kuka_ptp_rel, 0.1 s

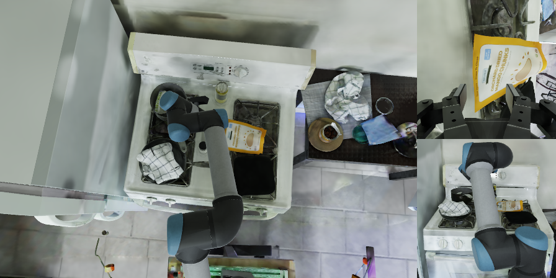R joints -165 -42 61 -86 -129 31, 689 158 273, -12 -69 -71, -9 -71 70, 48. Camera 351 165 1597, 21 2 -98, 10 -99 0

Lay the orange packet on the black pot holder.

PTP_REL {A1 0.19, A2 -0.03, A3 0.51, A4 -0.67, A5 -0.95, A6 -0.43}
